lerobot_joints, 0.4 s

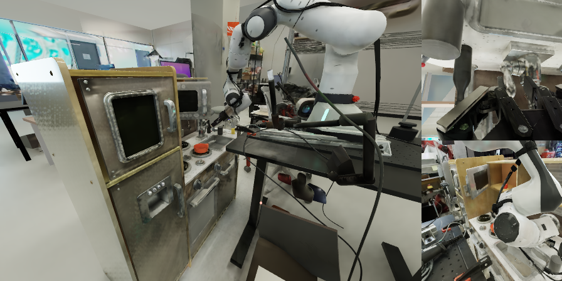R joints 15 62 -24 -105 148 136 -147, 667 -68 87, 74 21 -64, -27 96 -1, 34. Camera 41 832 428, 53 -76 -38, -82 -57 0
{"j1.pos": 14.8, "j2.pos": 62.3, "j3.pos": -23.8, "j4.pos": -105.0, "j5.pos": 147.6, "j6.pos": 135.7, "j7.pos": -146.9, "grip.pos": 39}

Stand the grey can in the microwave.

{"j1.pos": 12.1, "j2.pos": 57.1, "j3.pos": -32.3, "j4.pos": -116.4, "j5.pos": 132.1, "j6.pos": 120.8, "j7.pos": -146.5, "grip.pos": 67}
